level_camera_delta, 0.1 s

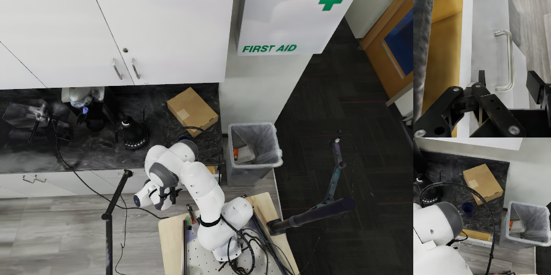R -172 1418 353, 58 70 43, 3 50 -86, 53. Camera 1356, 0 90 44, 100 0 0

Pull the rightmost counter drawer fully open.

R498459512481495512499
